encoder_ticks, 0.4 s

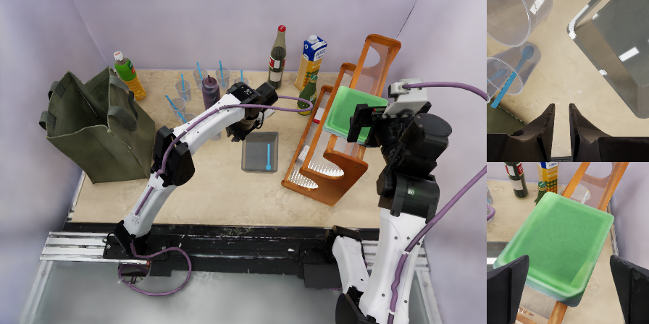R joints -15 43 68 -38 -13 -8, 254 -335 369, 97 -3 -24, 0 -100 9, 90. L joints -45 140 138 -81 -19 1, 365 13 107, 31 14 -94, -67 -67 -32, 15. Camera -144 -34 890, 46 1 -89, 2 -100 0
1883,2537,2823,1613,1904,1955,90,1536,3635,3620,1127,1837,2064,15

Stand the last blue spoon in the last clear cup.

1883,2537,2823,1613,1904,1955,90,1511,3620,3607,1217,1931,1809,14
